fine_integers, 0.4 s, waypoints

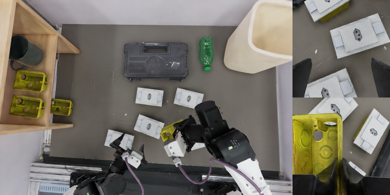R 281 -72 204, -7 69 -72, 83 44 34, 7. L 217 93 151, 80 -41 -44, -54 -82 -20, 88. Camera 314 -1 861, 11 6 -99, 4 -100 -6
28076,-7217,20418,-11898,-22933,-8685,668,21690,9296,15056,24042,-8814,15770,8796

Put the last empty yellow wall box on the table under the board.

28076,-7217,20418,-11898,-22933,-8685,0,21216,5356,17324,20933,-10870,16789,8814
